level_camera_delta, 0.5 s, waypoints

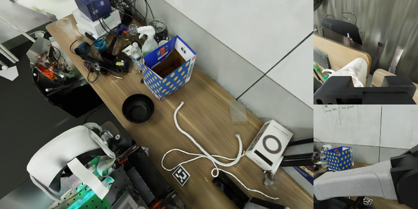R 402 693 -480, 37 87 -33, -65 50 57, 20. Camera 784, 0 91 41, 100 0 0

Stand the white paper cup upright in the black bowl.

R500496501499500500480
